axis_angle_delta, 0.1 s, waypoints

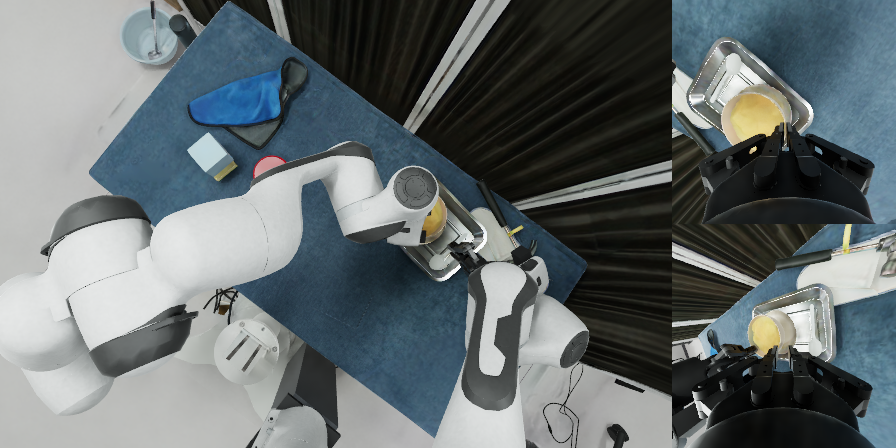R 587 -249 139, 17 50 -85, -28 -80 -53, 18. L 592 -98 88, 5 -10 -99, -53 84 -11, 4. Camera 422 -15 1035, 5 2 -100, 62 -78 2

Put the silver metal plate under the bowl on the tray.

right position: 0.2 0.1 -0.1; rotation: -1.00 -0.02 0.07 0.1; gripper: 1.8
left position: -0.1 0.1 -0.8; rotation: 0.83 0.41 0.38 0.8; gripper: 0.0
